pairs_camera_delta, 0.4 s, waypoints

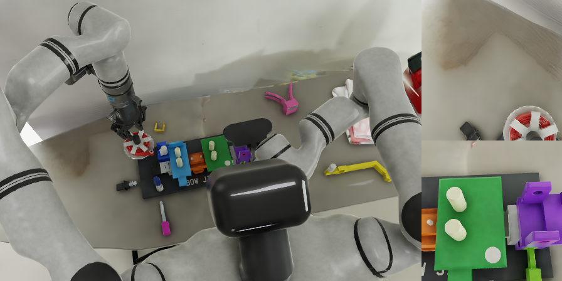R 93 103 898, -6 22 97, 98 -19 10, 3. L -180 -23 839, -2 47 88, 61 -69 38, 27. Camera 870, 0 -48 -88

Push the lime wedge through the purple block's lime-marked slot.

R: position x=-1 y=-7 z=+4 rotation rx=+0.0 ry=+0.0 rz=+0.0 grip=-1 | L: position x=+0 y=+0 z=+0 grip=+1
